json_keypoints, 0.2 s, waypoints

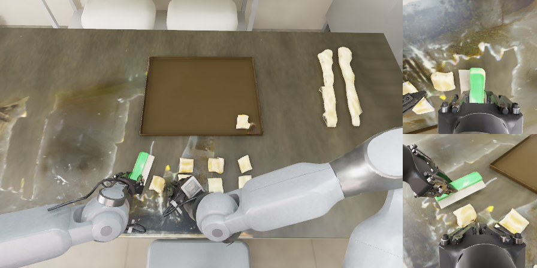R 383 101 36, 45 46 -77, 72 -69 0, 8. L 410 211 48, 57 1 -82, 23 96 17, 30. Camera 143 9 843, 47 -1 -88, 0 -100 1
{"right": {"points": [329.0, 45.4, 127.9, 372.5, 110.3, 35.7, 392.7, 90.8, 35.8]}, "left": {"points": [341.0, 209.8, 145.9, 415.7, 234.9, 52.0, 404.2, 187.0, 43.3]}}

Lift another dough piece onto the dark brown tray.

{"right": {"points": [328.8, 46.1, 125.1, 372.6, 110.7, 33.0, 392.4, 91.5, 33.1]}, "left": {"points": [342.3, 208.1, 144.1, 414.1, 218.0, 48.0, 409.3, 198.9, 44.5]}}
